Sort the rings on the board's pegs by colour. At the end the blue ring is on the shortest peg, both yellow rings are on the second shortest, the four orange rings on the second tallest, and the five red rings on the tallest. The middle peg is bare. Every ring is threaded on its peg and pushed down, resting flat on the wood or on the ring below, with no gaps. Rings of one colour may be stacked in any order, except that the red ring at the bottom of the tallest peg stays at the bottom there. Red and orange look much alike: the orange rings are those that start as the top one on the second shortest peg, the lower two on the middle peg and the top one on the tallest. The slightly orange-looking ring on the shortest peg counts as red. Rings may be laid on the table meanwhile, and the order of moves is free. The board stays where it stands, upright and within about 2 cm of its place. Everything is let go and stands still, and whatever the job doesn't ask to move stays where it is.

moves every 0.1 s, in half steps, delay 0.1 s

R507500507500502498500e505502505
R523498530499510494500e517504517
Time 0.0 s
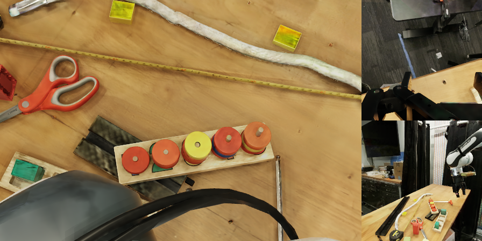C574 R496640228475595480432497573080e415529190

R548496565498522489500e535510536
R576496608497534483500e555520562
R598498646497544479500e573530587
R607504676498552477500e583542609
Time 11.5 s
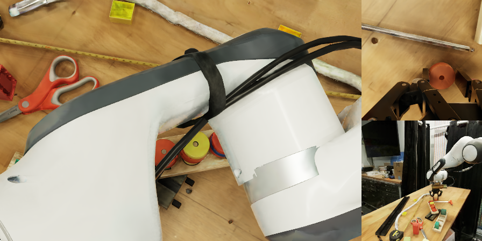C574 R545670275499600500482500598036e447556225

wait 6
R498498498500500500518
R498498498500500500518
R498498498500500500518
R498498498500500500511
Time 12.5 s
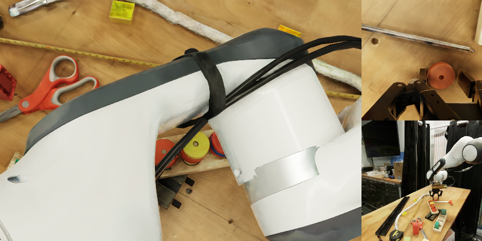C574 R545670275499600500482500598047e447556225

R498490498
R498482498
R498460500
R498440500
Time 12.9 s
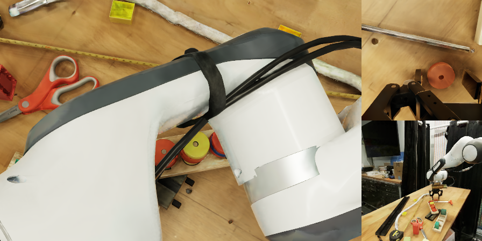C574 R545669275499600500482500598054e447555225

R491414505498500500500
R482394509496502501500
R459390526489502502500
R440392543485502504500
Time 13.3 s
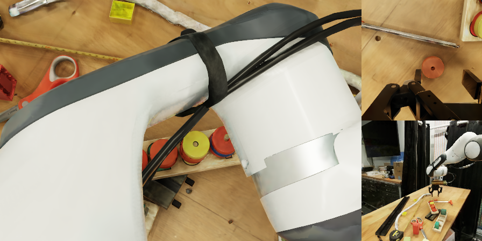C574 R543658277497600501481498598054e445552223

R428434553483502503500
R424476554483502503500
R434508544484504501500
R455538525484504499500
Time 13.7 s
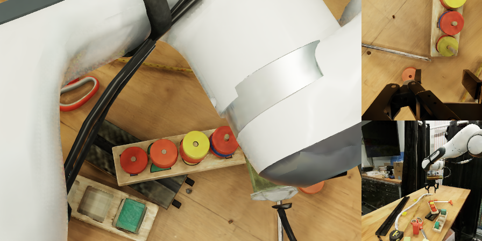C574 R532648286493600497480502598054e440549224

R474552508488504498500
R486558498490504498500
R493554495492504497500
R498544498495504495500
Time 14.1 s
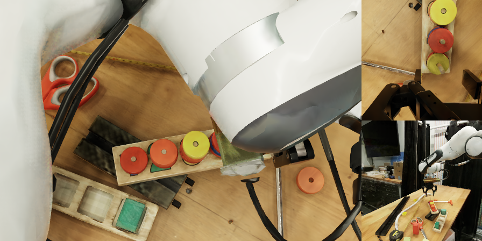C574 R526654288490599492480506598054e439551227

R498534502495504493500
R500528502497504493500
R502524502497504493500
R502524500497504493500
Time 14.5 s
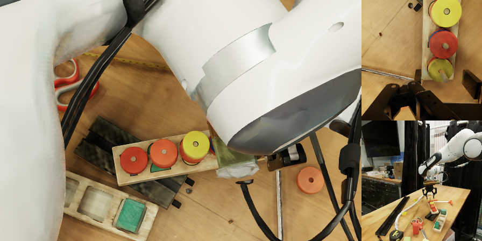C574 R525659288489599491480507598054e440552228

R502526500497504493500
R502526500499504494500
R502522500499504492500
R504516503499504494500
